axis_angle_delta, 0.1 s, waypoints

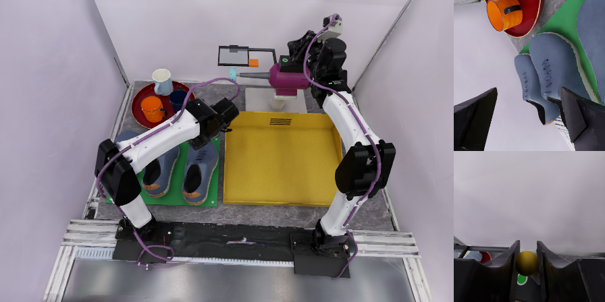R 570 -160 382, 95 30 4, 30 -89 -35, 22. L 306 188 225, 59 41 -70, -52 -47 -72, 83. Camera -165 19 903, 50 2 -86, 7 -100 2

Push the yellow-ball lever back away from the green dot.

right position: 0.5 -4.0 -0.1; rotation: 0.96 0.16 -0.23 15.2; gripper: 0.0
left rotation: -0.02 -0.14 0.99 0.3; gripper: 8.3
